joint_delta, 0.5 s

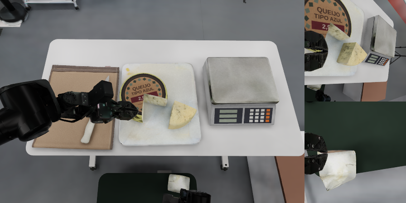R joints -10 -20 86 -49 -6 26 -6, 109 -184 -341, 17 5 -98, 98 -15 16, 3. L joints -65 65 -77 -124 56 36 -22, 401 49 186, 17 -72 -67, -97 -23 0, 0. Camera 170 -9 866, 37 0 -93, 2 -100 1

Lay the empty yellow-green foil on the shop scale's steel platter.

R513493500484499509488498
